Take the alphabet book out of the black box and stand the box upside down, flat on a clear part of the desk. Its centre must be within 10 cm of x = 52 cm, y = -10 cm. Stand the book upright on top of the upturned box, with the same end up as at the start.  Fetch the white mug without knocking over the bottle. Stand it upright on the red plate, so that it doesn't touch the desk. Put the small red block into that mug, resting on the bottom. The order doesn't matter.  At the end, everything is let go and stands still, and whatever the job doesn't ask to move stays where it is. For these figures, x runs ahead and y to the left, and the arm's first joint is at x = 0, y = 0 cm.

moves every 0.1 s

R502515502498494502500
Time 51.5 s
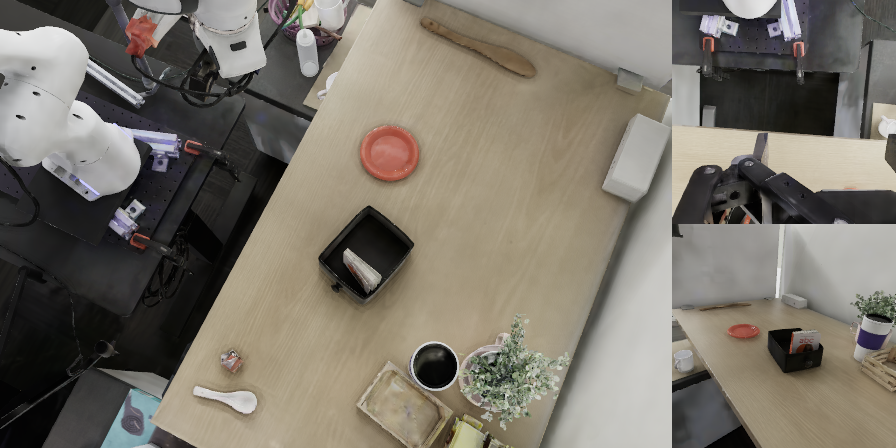C575 R446722373475597507537503593088e345658382

R505530504496487504500
R508553508493479506500
R510571509491473507500
R509580512491471506500
R507583513491470505500
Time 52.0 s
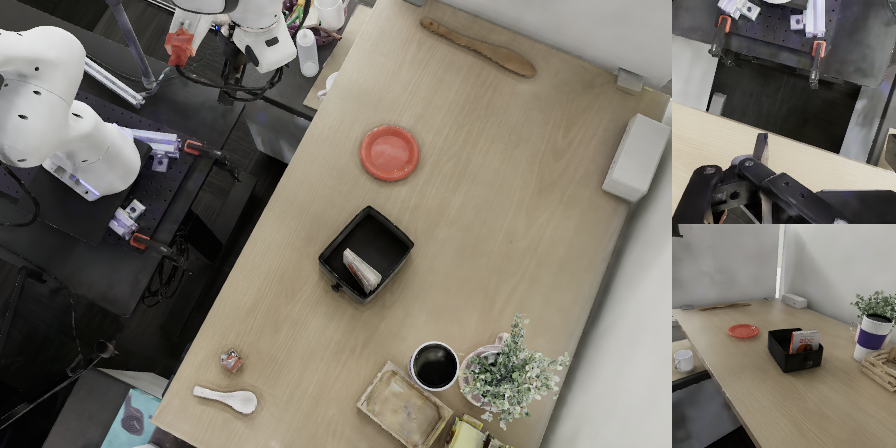C575 R449742378469595492512512599088e352656380

R505582515492472502500
R505580516492474500500
R505578517492476498500
R505577519493477496500
R506576522494480494500
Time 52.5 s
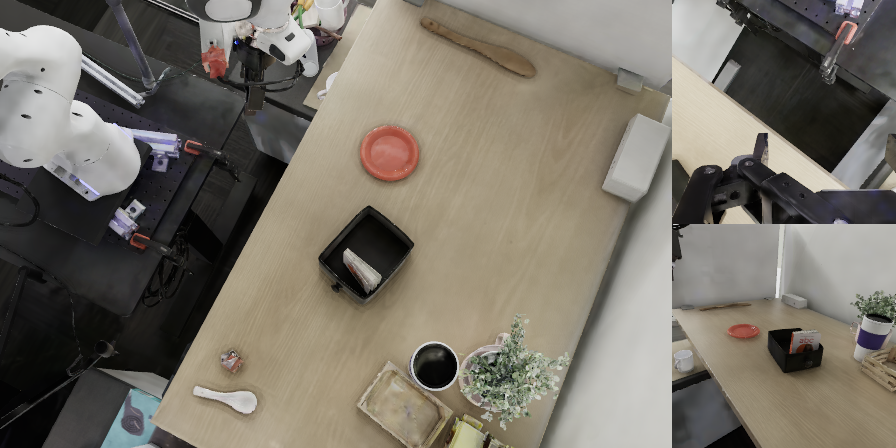C575 R451772387475593474481521596088e364655380

R507576524494482492500
R509576527495485489500
R510576530497487488500
R512575533499489486500
R514575536501491485500
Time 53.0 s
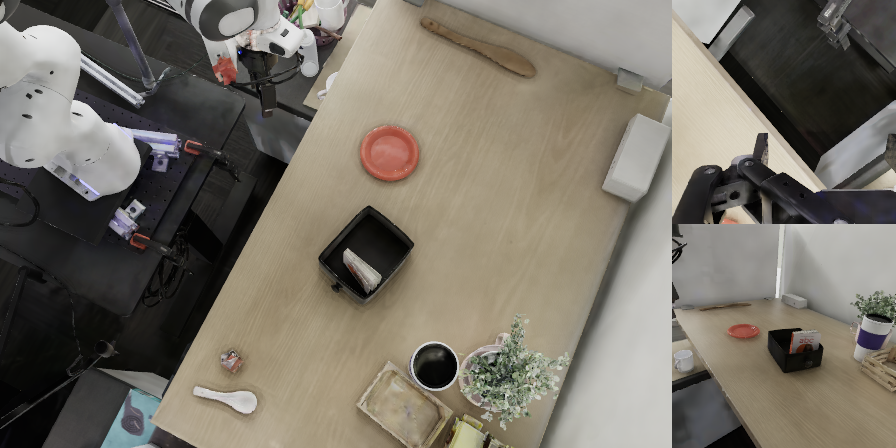C575 R455799397495594465466531589088e381657380

R517575540504493484500
R518575544507495484500
R522574546510497483500
R528573547512498482500
R535571547515499482500
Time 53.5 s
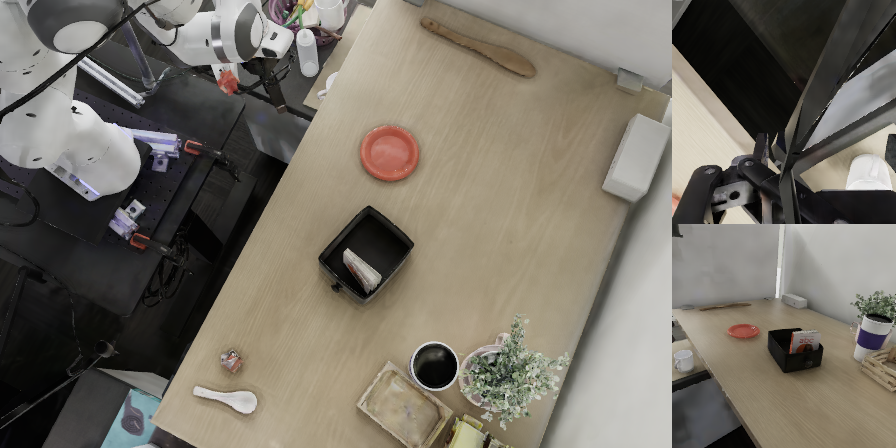C575 R461824412521594474465533588088e407667379

R539569547517500482500
R541564546518502483500
R542560544519502484500
R542553542520503486500
R541547539521503487500
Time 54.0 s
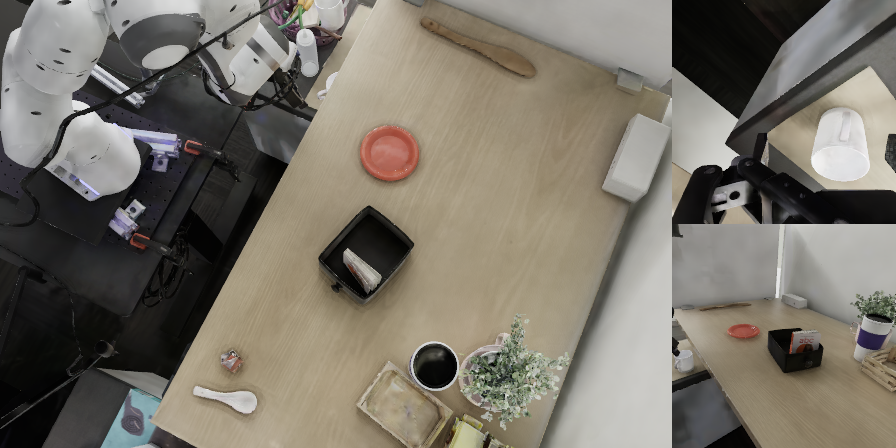C575 R474845427542591495470520593088e428686384

R540541534520503488500
R539535532520503489500
R533528526517503491500
R529522521514503493500
R520513513510503496500
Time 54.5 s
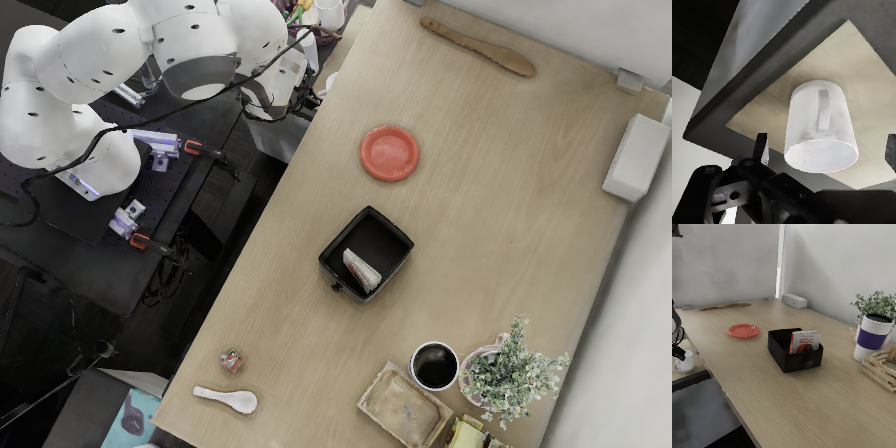C575 R484857437552585512472504596088e438701381

R514506509506503497500
R509501505504502498500
R507498503502501498500
R506497502
R505497500
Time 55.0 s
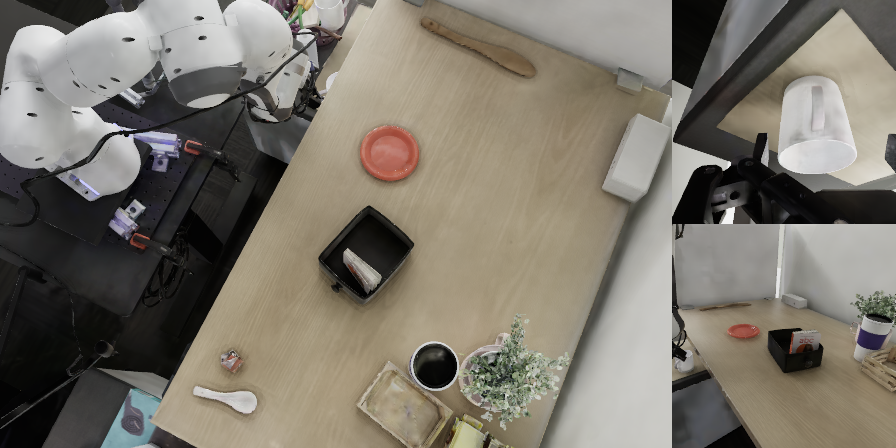C575 R486858439552584514473501596088e440704379

R504498499
R502499499
hold
hold
hold
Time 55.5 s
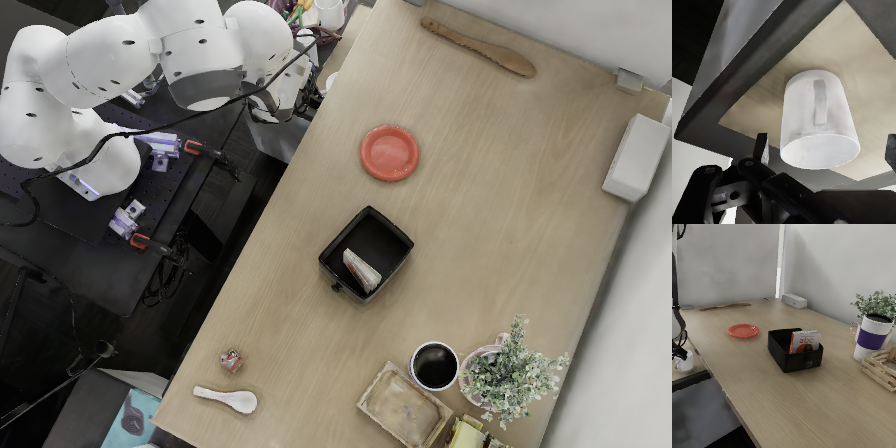C575 R487857438553583514474500596088e440705378

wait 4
R507507502501500496500
R516515505502501493500
R523524508503501490500
R529530510504501489500
R527530510504501490500
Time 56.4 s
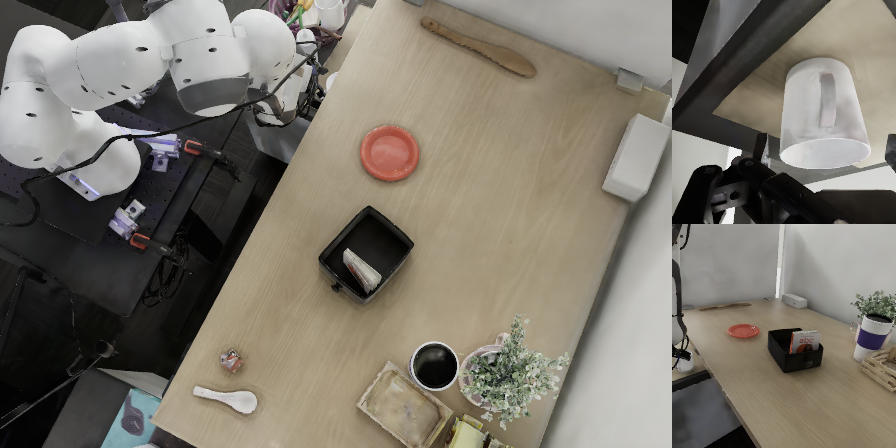C575 R493862440563576516474501597088e442710378

R524527509503501492500
R516519506502501496500
R511511504
R507505503
R505502501
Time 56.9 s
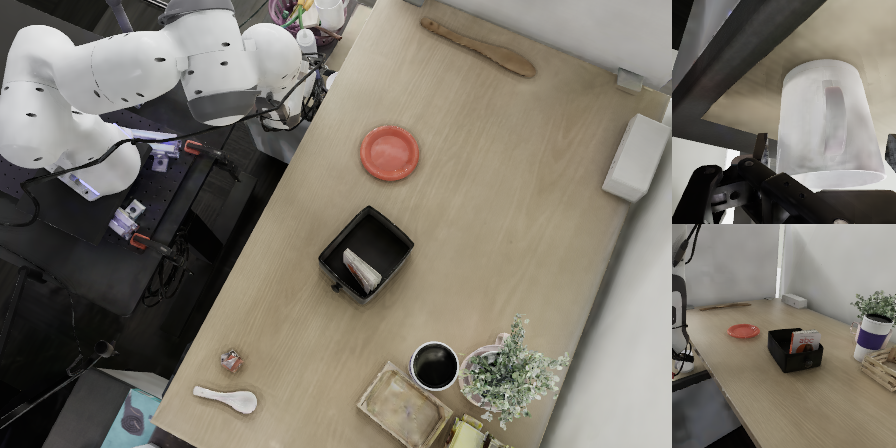C575 R498867442567572517475500597088e445718378

R503502501
R502502500
R501503500
R500503500
R500502500
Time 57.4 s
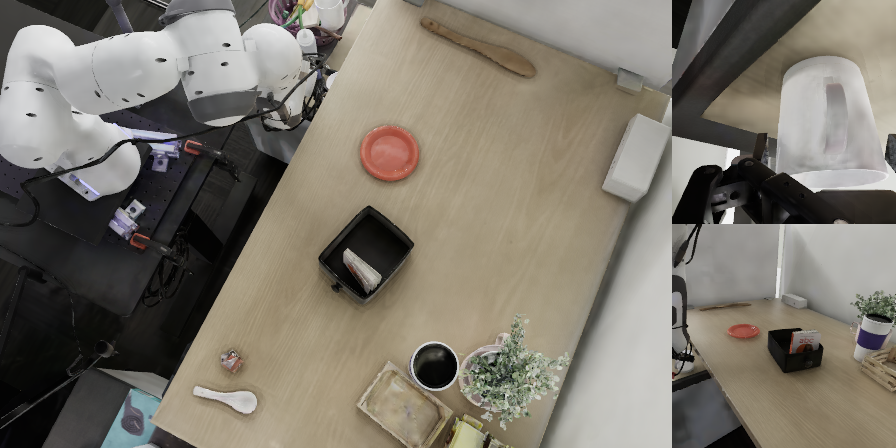C575 R498867442567572517475500597088e445718378

R500502499
hold
hold
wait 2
R499500500499499500460
R499500500499499500460
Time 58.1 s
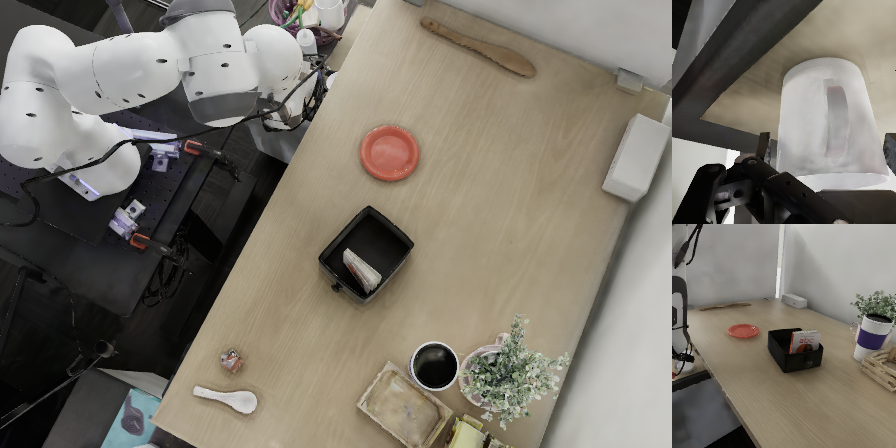C575 R498868442567572517475500597080e445719378

R499500500499499500460
R499500500499499500460
R499500500499499500460
R499500500499499500460
R499500499500499500460
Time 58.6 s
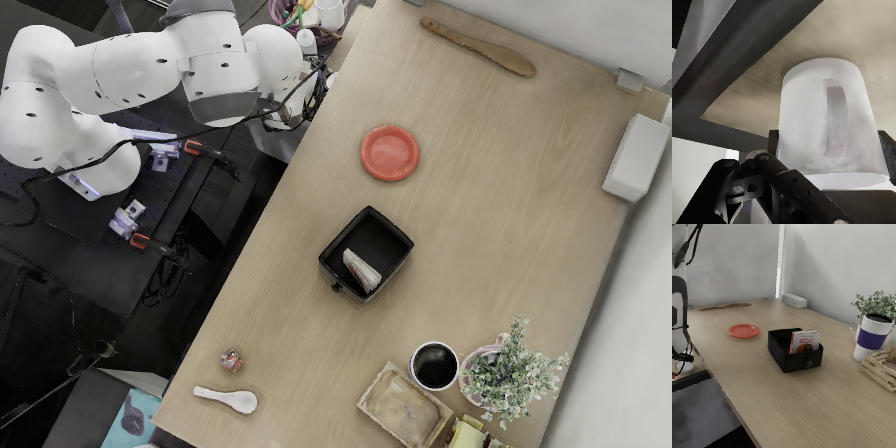C575 R498868442567572518475500597073e445719378

hold
hold
hold
hold
R492492496499499503490
R485484493499497505490
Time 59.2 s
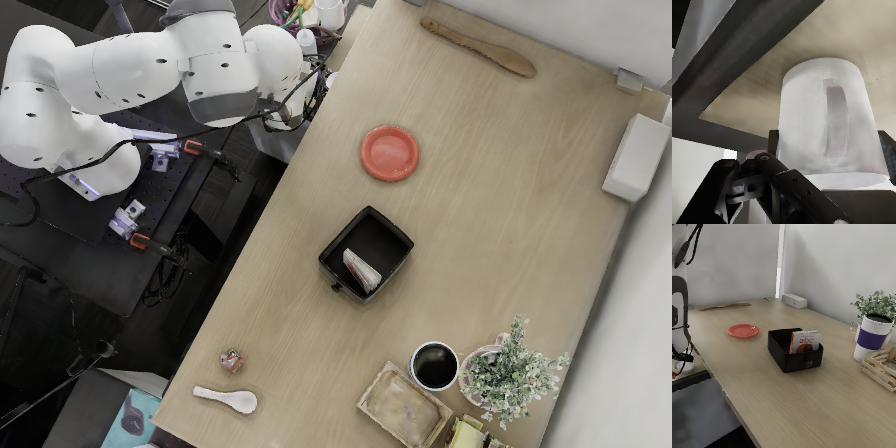C575 R498868442566573519473500596073e444718378

R477474490498495507490
R472465486497494507490
R471458485496494506490
R470455485496494505490
R470454487496495505490
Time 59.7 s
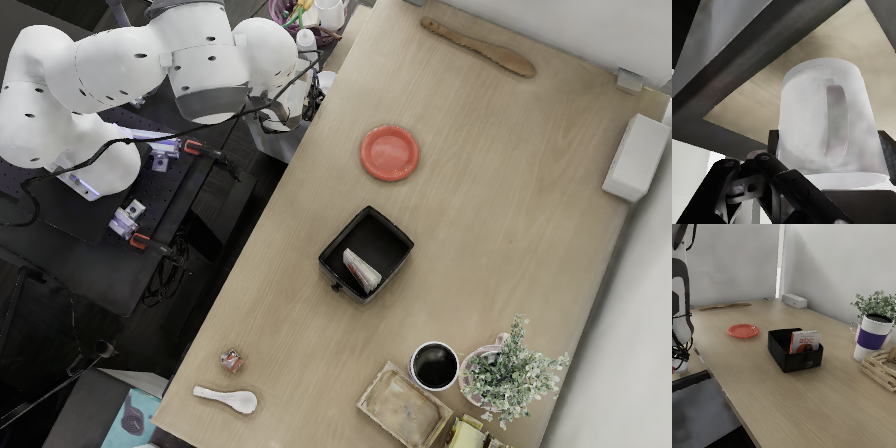C575 R489860439556580523464498593073e442708375

R470454488496496505490e479453484
R469453488496496504490e477453483
R468453487496496504490
R463446485496496503490
R458439484496497503490
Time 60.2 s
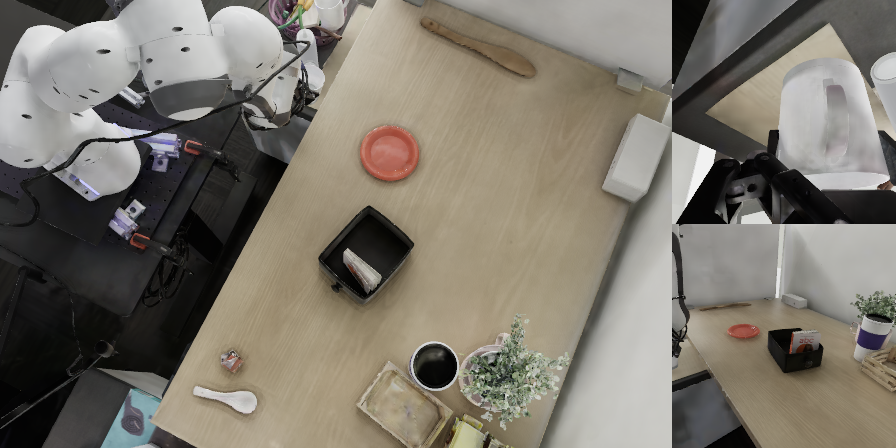C575 R477847436547585525457497590073e435694370

R459428482497499501490e445429491
R461421478497502498490e433424493
R475418468498507494490
R488419457498511491490
R507425447499515489490
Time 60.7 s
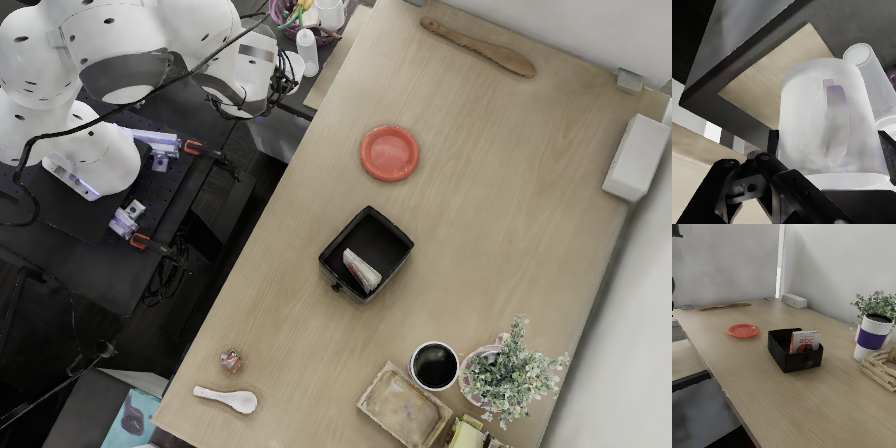C575 R467823430548584525459496591073e417674367

R520430441500518488490
R532438439500518488490
R539445439500518488490e444472507
R545453442500516489490e461482500
R548460443500515491490
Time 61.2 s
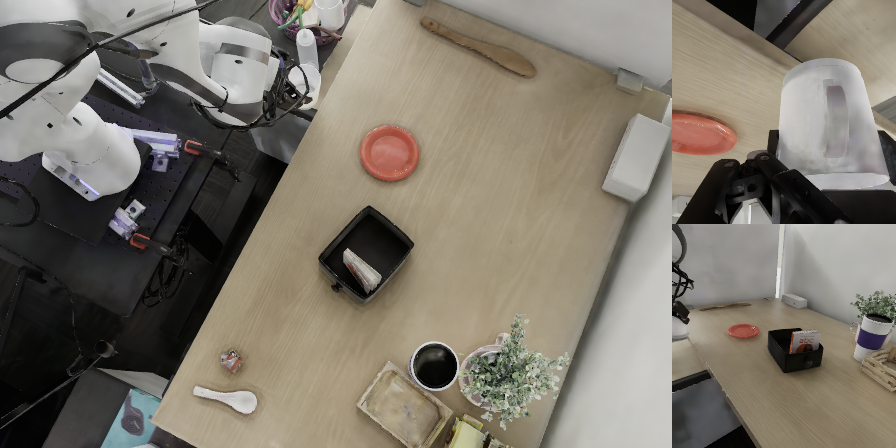C575 R480804409561578514477500597073e398662366

R552468445501514493490
R558470450502513493490
R564475454502511494490
R567482455501509495490e520515462
R571495459501506497490e533525452
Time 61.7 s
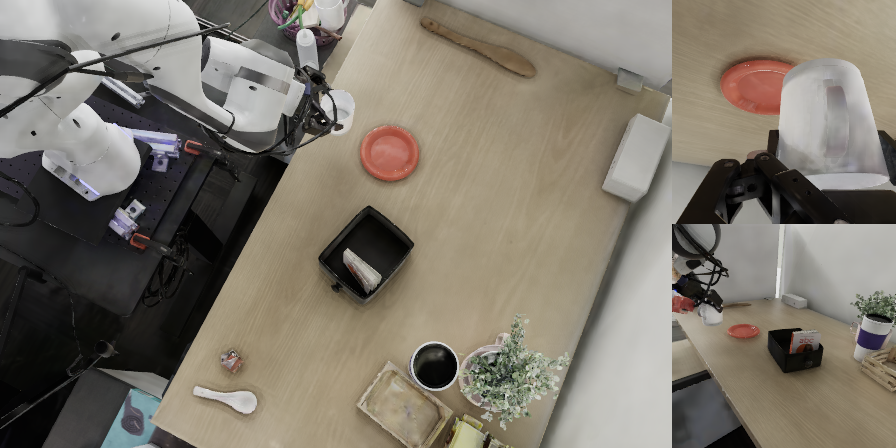C575 R500795389568573504492502600073e398663361

R573507463502505498490
R570522474503503500490
R566532486504501500490
R553533499503500500490
R543530507
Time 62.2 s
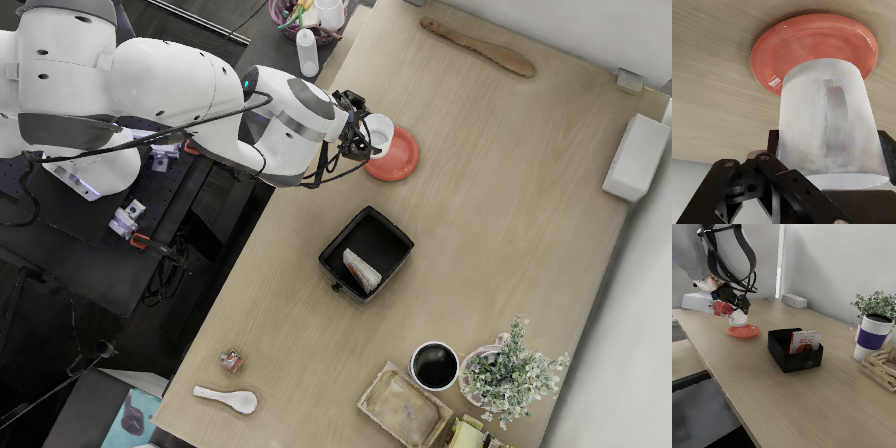C575 R519801379568573504494501600073e411673347

R530519508e526528483
R522509506e515517490
R517501502
R514497501
R512495501499502498490
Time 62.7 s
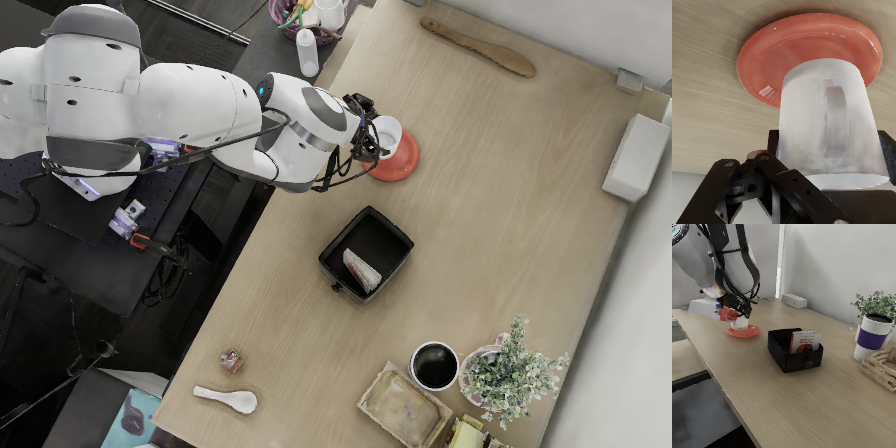C575 R523806381568573506493499600073e416679343

R511495501499502498490
R509497501
R506499502
R503501501
hold
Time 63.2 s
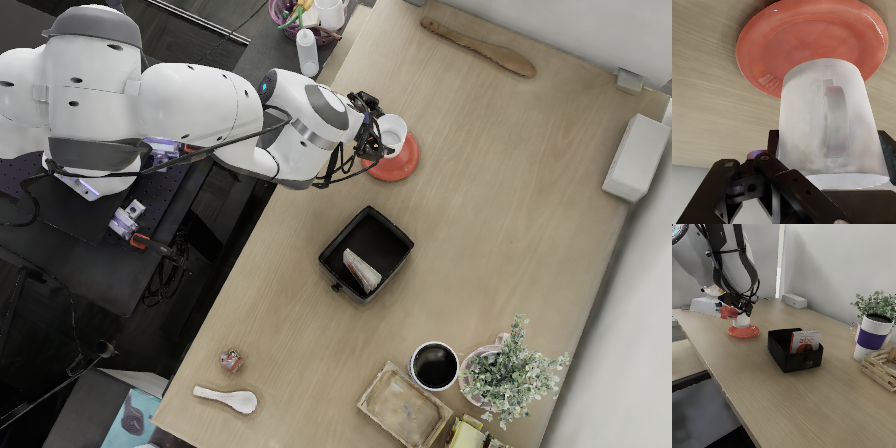C575 R525805381569572504494500600073e417679343

hold
hold
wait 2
R503509496
R506519492
R505524492
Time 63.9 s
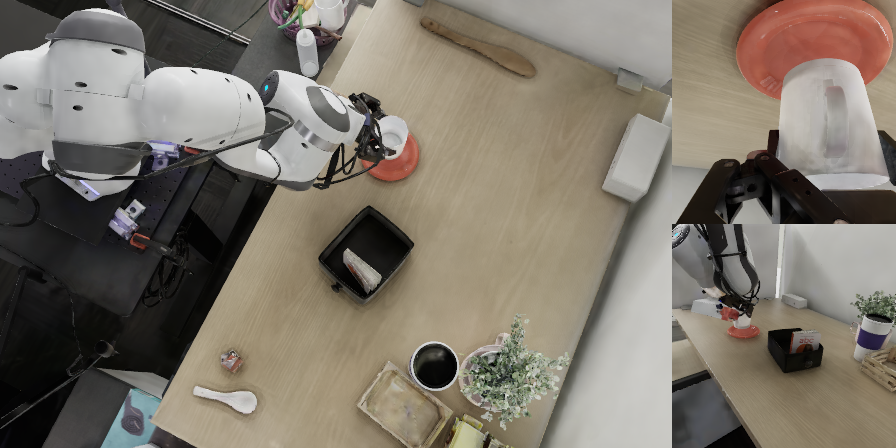C575 R526807380569572503495500600073e418681342

R503527493
R502520495
R501512496e504511489
R501505496e501506492
R501501496
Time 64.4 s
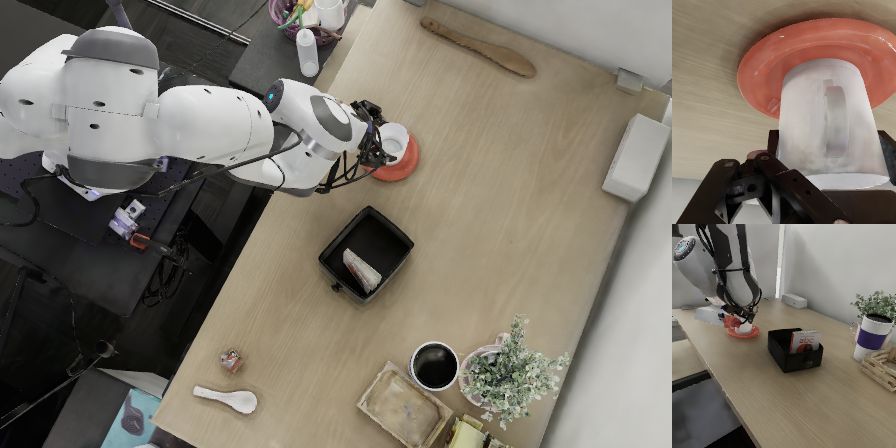C575 R527812379568573503495500600073e420685339

R500500497
R499500498
hold
hold
hold
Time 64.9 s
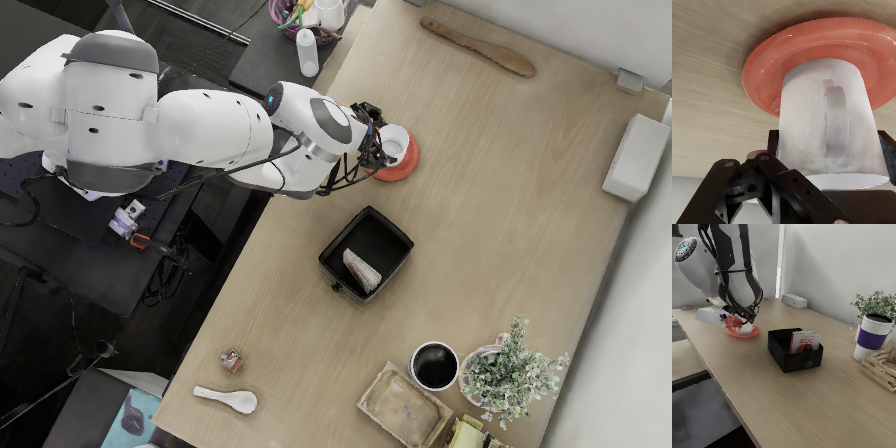C575 R527812379569572504494500600073e420686338

hold
hold
hold
hold
R499500501500501500516
R499500500500501500516
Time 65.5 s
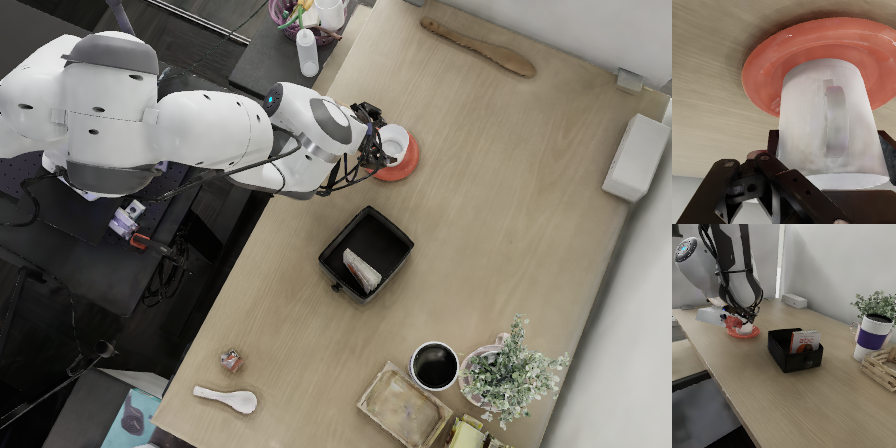C575 R527812379569572504494500600076e420686337

R499500500500501500516
R499500500500501500509
hold
hold
hold
hold
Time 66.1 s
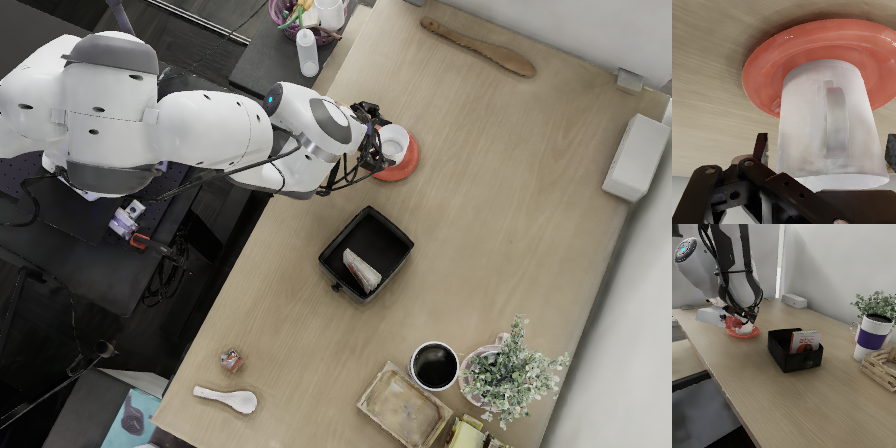C575 R527813379569572504494500600088e420686338

hold
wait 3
R490488499
R480478498
R467469493501504504500
R456462486501508508500
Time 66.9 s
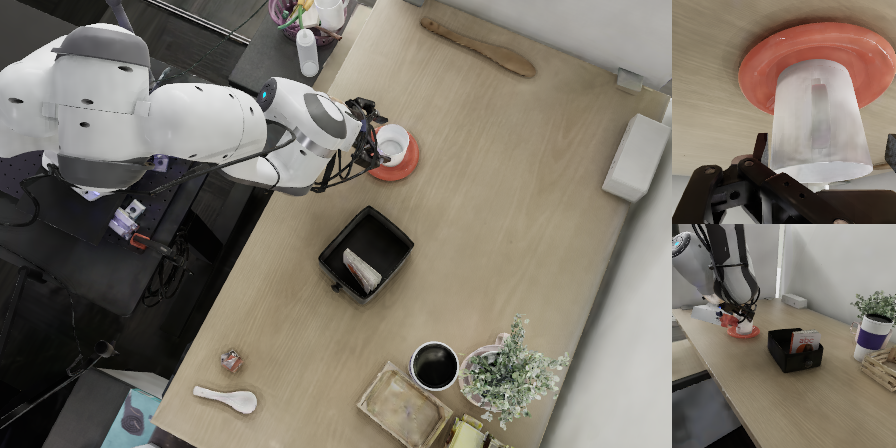C575 R523809379568573503497498600088e417682340

R445466471500512514493
R438470457498514517493
R435477443496514519488
R435481437495513518493
R438484435496512516489
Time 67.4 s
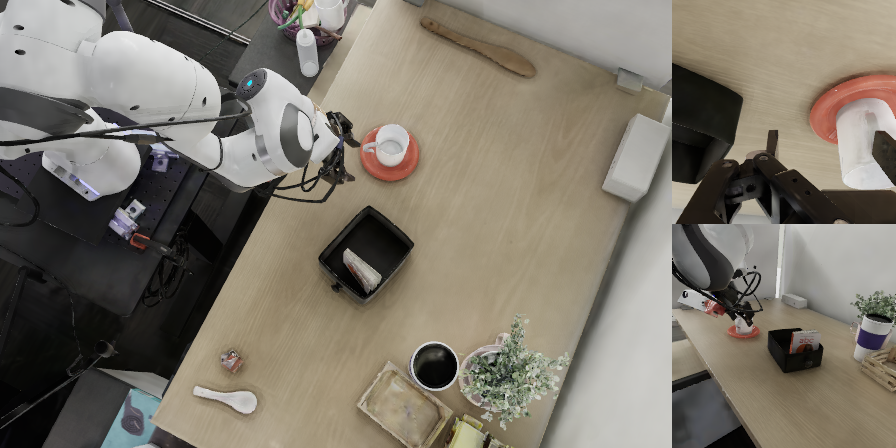C575 R503804362549586490518502598073e404667351

R440487435497510515495
R443491435498508514490
R445493433499507512495
R448495429499506511491
R450496427499506510500
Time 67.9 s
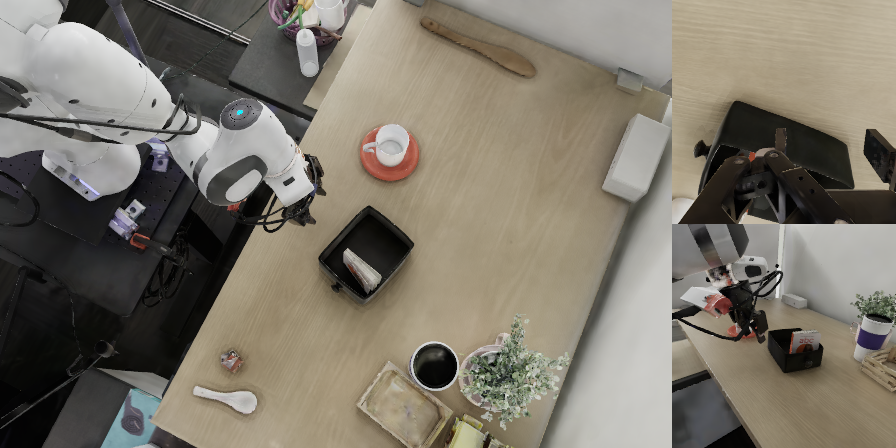C575 R483804336529594482533508594060e392661355

R454497426500505509491
R458497428500505509500
R461497427501504508500
R463497427502504507500
R465498425503504507500
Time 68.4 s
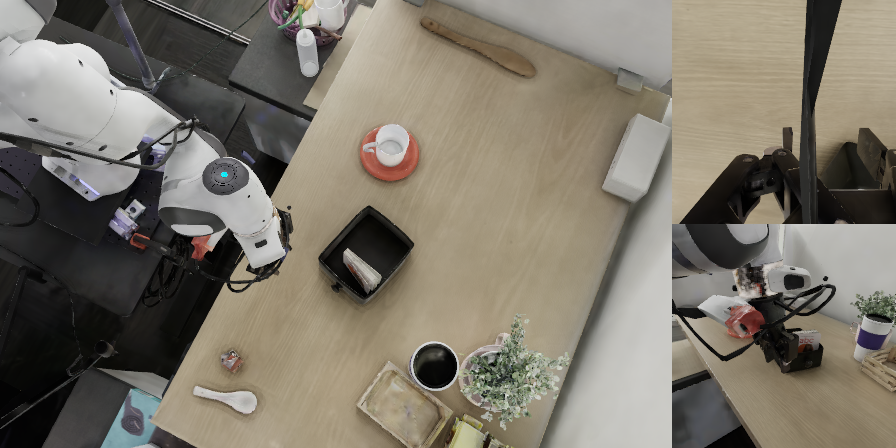C575 R464806309514597482543511590054e386660352

R467498424504504506500
R471497422505504505500
R475498420506503504500
R477500419508503503500
R478502419510503503500
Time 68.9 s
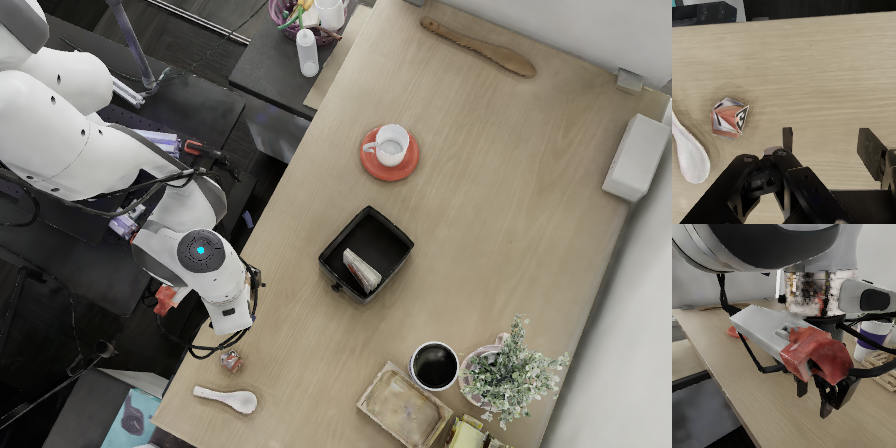C575 R447805283502599487551510586054e382661345

R481503424511503502500
R485503429511502500500e500520455
R492503443509501499500e502518462
R498502454507500498500
R505502469504498498500
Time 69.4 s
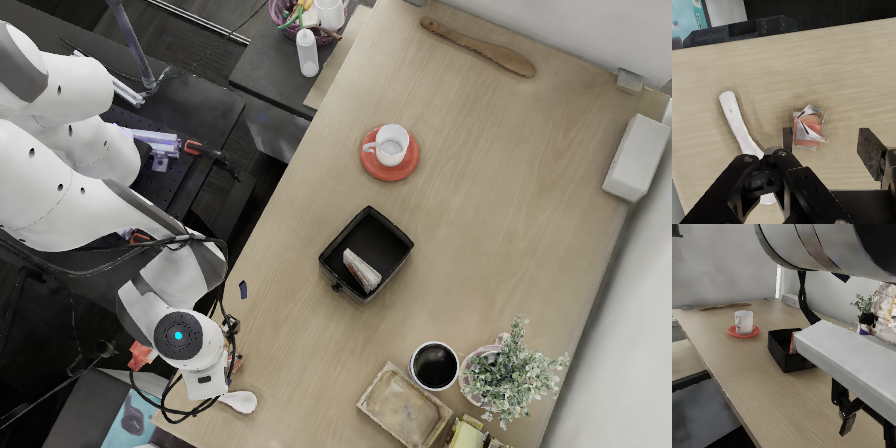C575 R437806264497600499556503583054e381665335

R509501479502497497500
R510500484501497497500
R509500486501497497500
R508499486500497498500
R508499486500497497500
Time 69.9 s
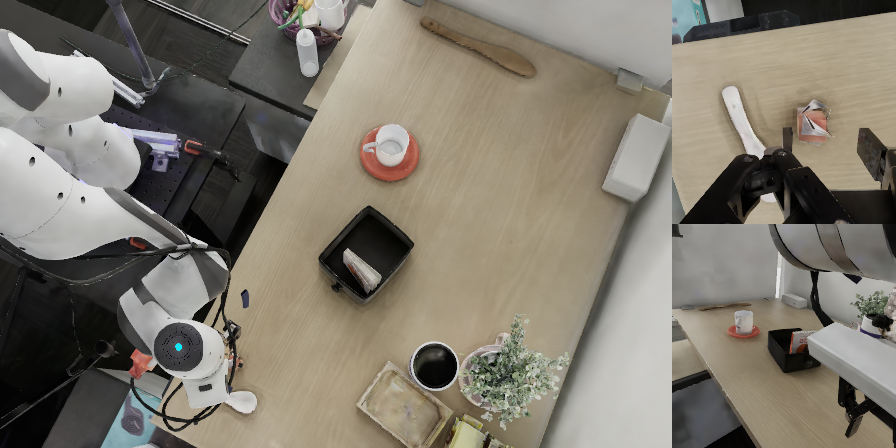C575 R438806263498600500556501583054e381666333

R507499487500497498500
R505501491
R502501495
R501501499
hold
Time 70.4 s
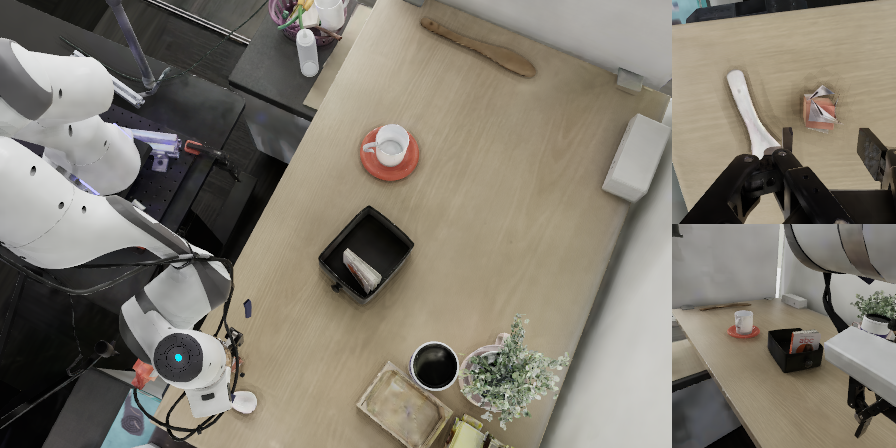C575 R440806259500600500554500584054e382667330

hold
R499498501
R499498501
R498498501
R498498501
R498498501
R499498501
R499498501
R499509502500503500500
R500521504500505500500
R500533504500506500500
R502543504499506500500
R503542501498504499500
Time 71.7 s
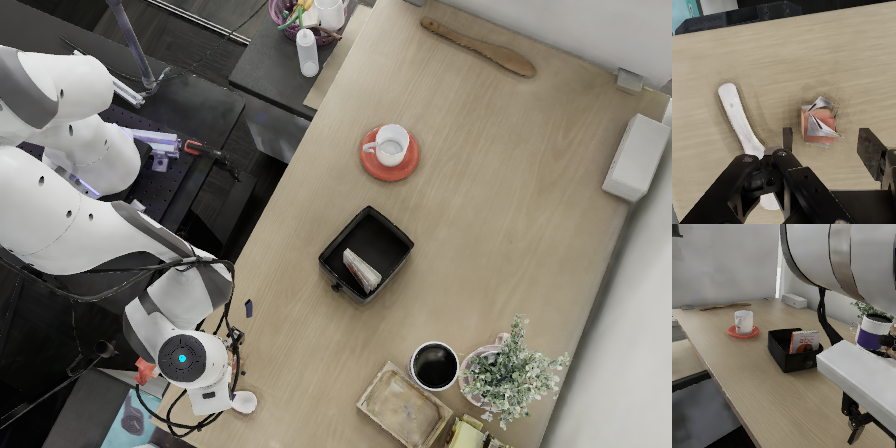C575 R439812261499600502557499582054e383669328

R504537499498503499500
R504525498498502499500
R504515496497502499500
R505509495497501499500
R505506494496501499500
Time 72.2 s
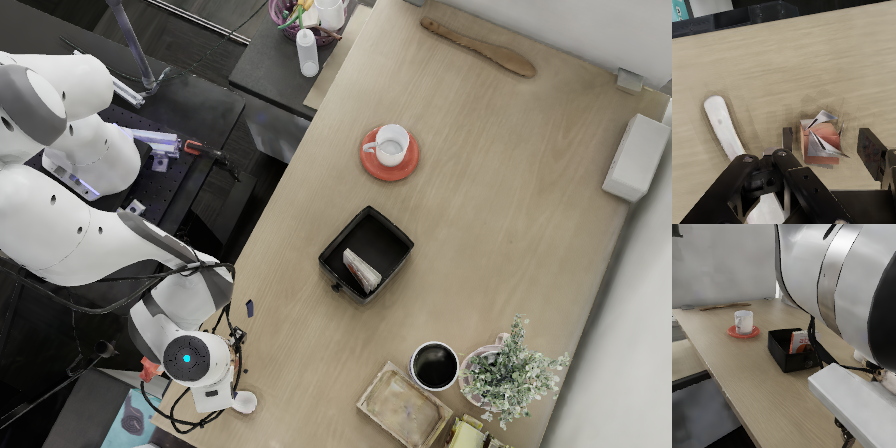C575 R439818262499600503558498582054e384672324

R505506495497501499500
R504507495497501499500
R504507496
R502506498
R501504499
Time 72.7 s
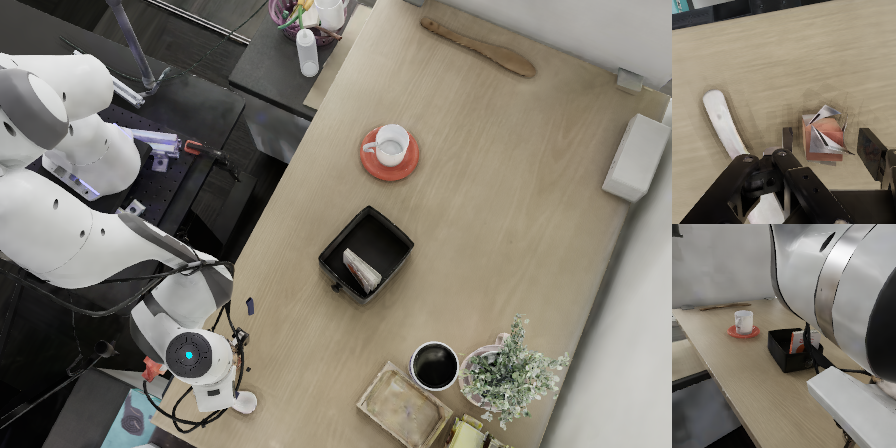C575 R440820261500600500558500581054e385673323

hold
hold
R500498498
R500498499
hold
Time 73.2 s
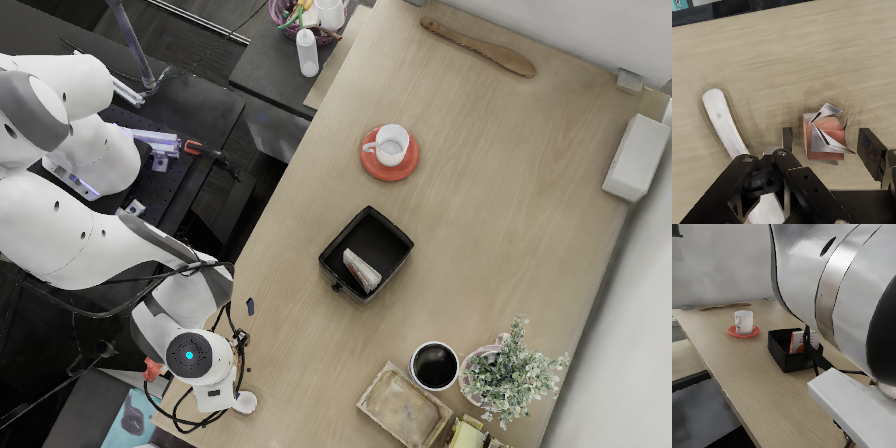C575 R440820261500600500559500581054e385673323

hold
hold
R499500501500500500460
R499500501500500500460
R499500501500500500460
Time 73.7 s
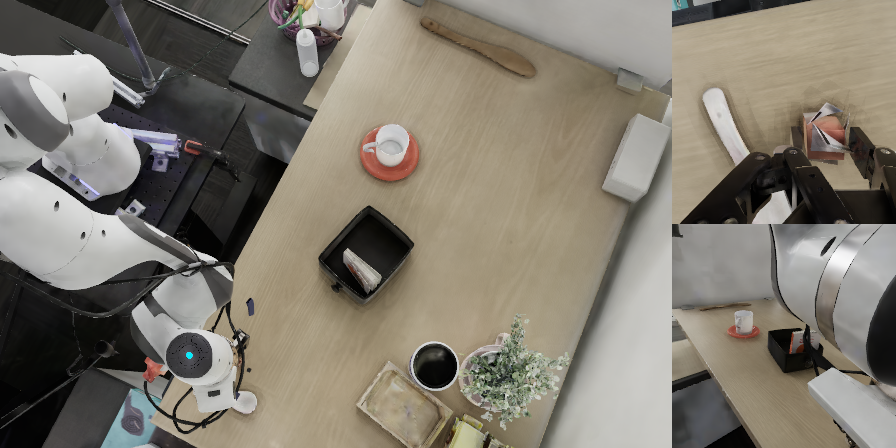C575 R440820261500600500559500581036e385673323

R499500501500500500460
R499500501500500500469
R499500501500500500472
R499500501500500500472
R499500501500500500472
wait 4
R501486504
R503473508500501500490
R515464529
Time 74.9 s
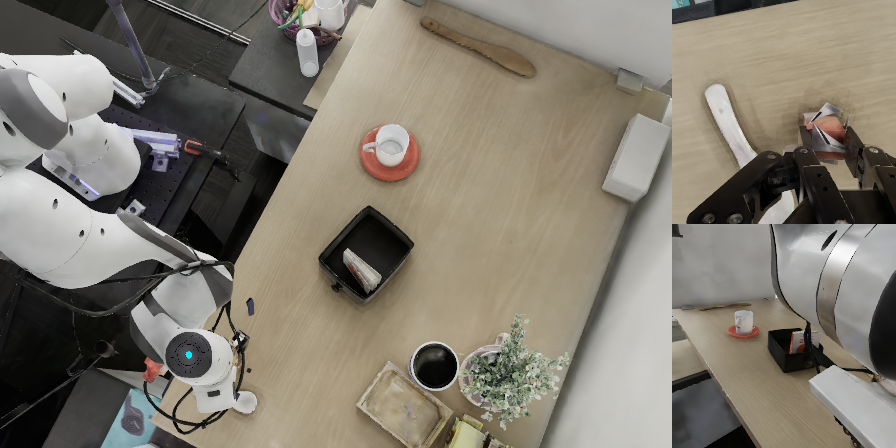C575 R441818260500600499559501581028e385672325

R526459550501503501490
R535461570501504501490
R538465579501504501490
R539469582501504501490
R538472580502503501490
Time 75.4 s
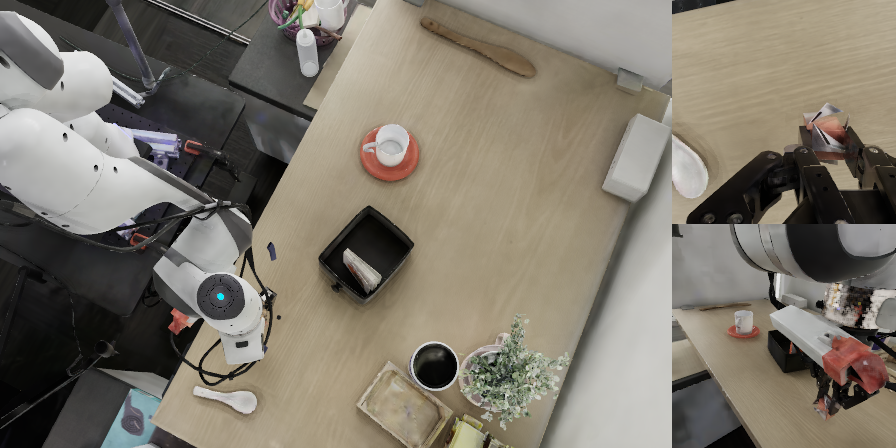C575 R456808283501600499561501580028e386665338

R538474577502503501490
R539476574501503502490
R538478570501503502490
R537480567501503501490
R535481562502503501490
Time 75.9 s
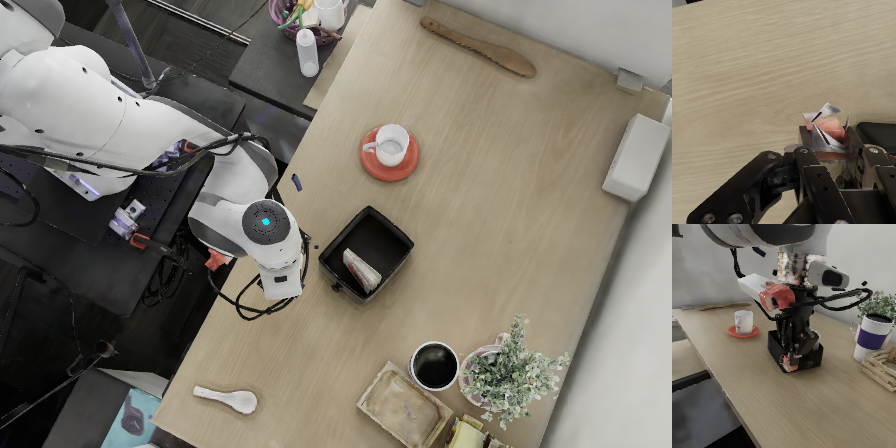C575 R472801308501600498562501579028e389662348

R534482558502503501490
R537482559502503501490
R543482562502503501490
R549482566502503501490
R553483569502503502490
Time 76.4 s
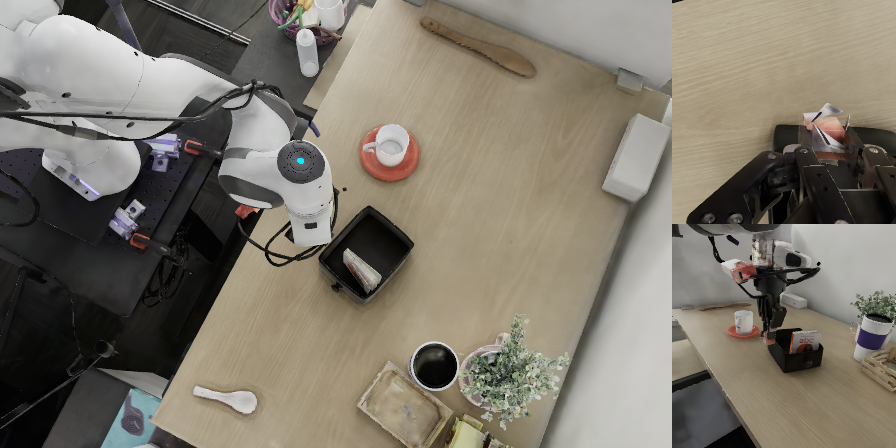C575 R486796331502600498564500577028e393661354

R555486569502502502490
R557490568502502502490e533514500
R559494567502502502490e538518497
R559496566502502503490
R558499562502502503490
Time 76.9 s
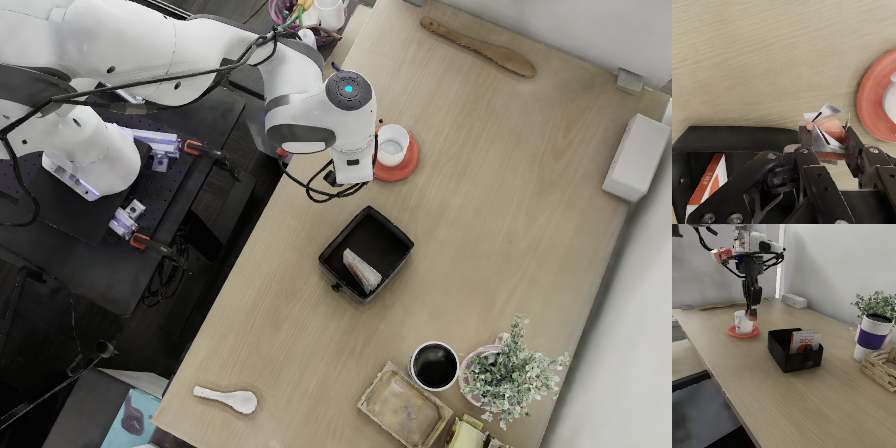C575 R504792357502600498565500576028e401665356

R557501558502502503490
R553504552502502503490
R549505548502502503490
R539506537502501503490
R531505529501501503490
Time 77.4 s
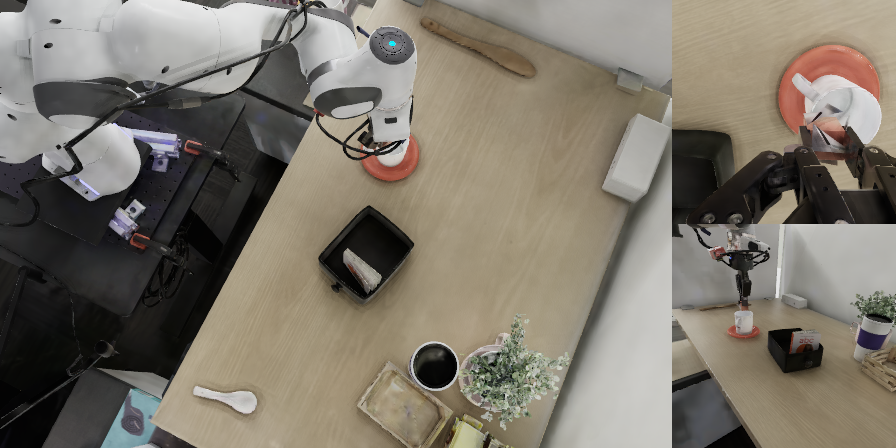C575 R520792375502600499566499575028e413672356

R520504516501501503490
R513503509500501503490
R508502504
R505501503
R503500504
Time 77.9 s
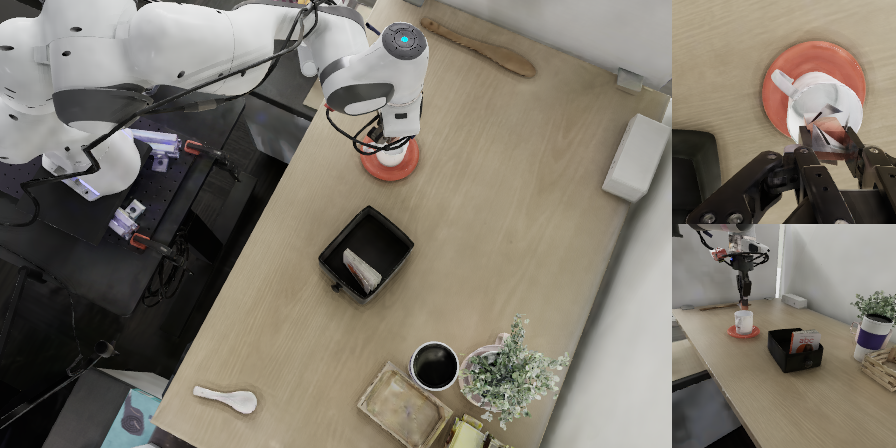C575 R524793377502600500567499575028e417675356

R502500504
R502500505
R502500504
R501500502
hold
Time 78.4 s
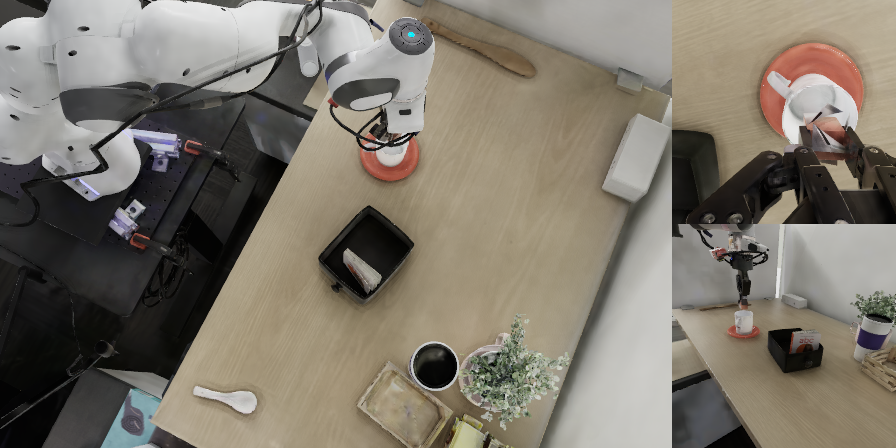C575 R524793378500600499567501575028e418676357

hold
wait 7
R500509502
R502518503
R502530503
R503539502
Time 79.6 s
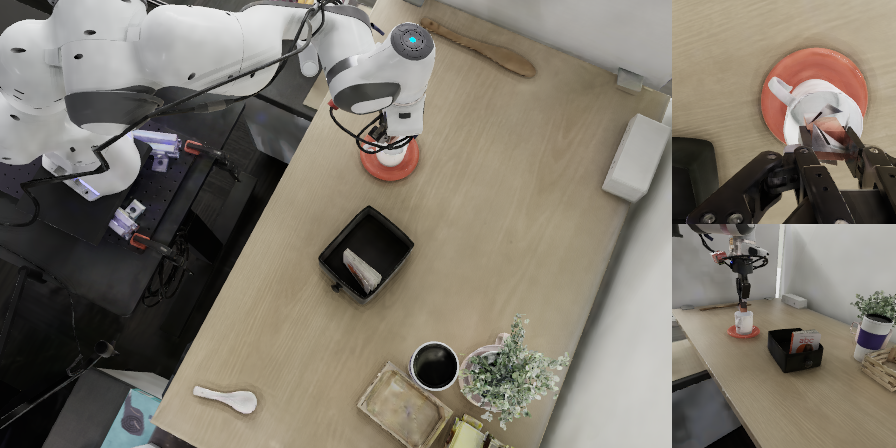C575 R523797379498600500567502574028e420678356

R506543501
R507544500
R507536499499500497490
R508528499499500497490
R508517499499499496490
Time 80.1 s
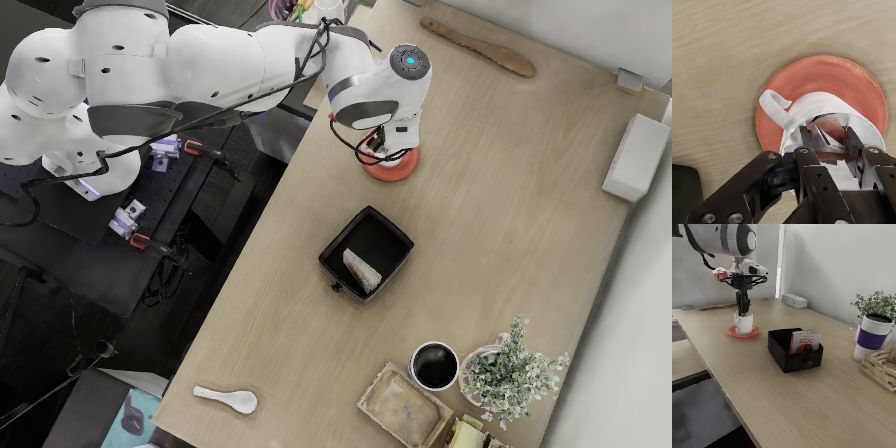C575 R523810379496600502567501574028e425683355

R509509499498499496490
R509504499498499496490
R508502499498500496490
R508502499498500496490
R508502498498500497490
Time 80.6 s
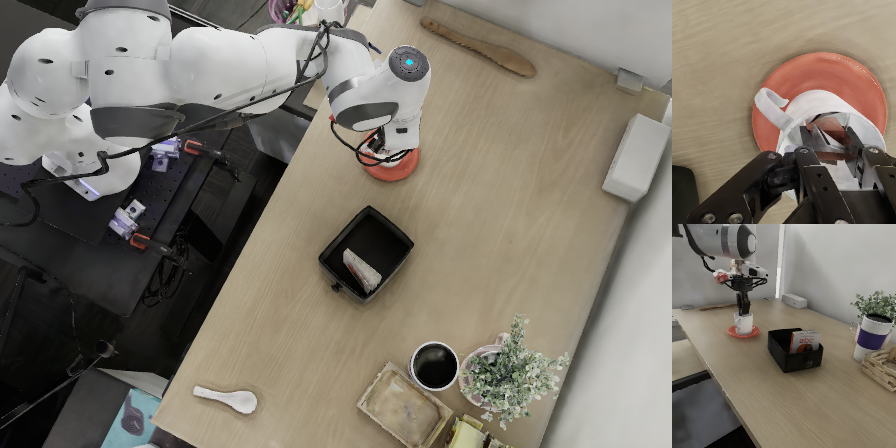C575 R524811379498600501567501574028e426684355

R505503499
R503503500
R502502500
hold
hold
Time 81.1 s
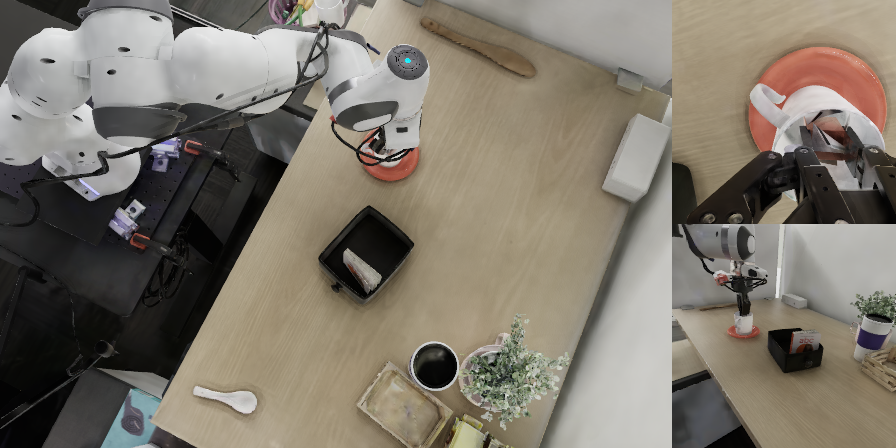C575 R525812379499600500567501574028e426684355

hold
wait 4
R500500500500500500514
R500500500500500500506
R500500500500500500506
hold
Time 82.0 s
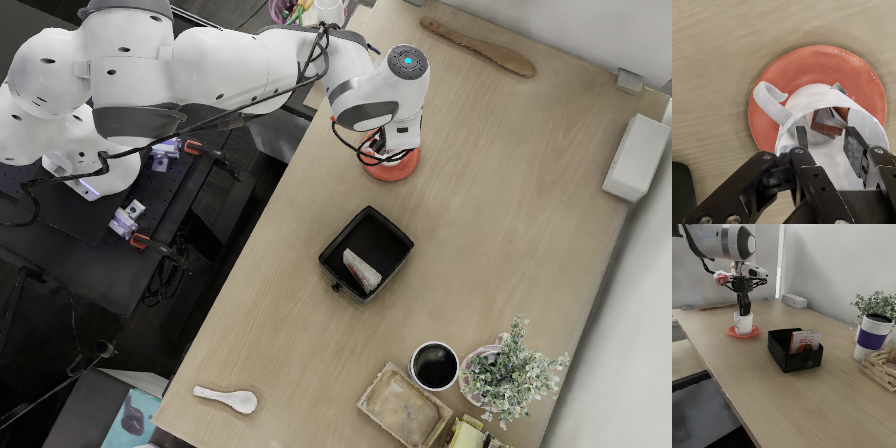C575 R525812379500600500567500574034e426684355

hold
hold
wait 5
R500484500
R500469500
R495456486
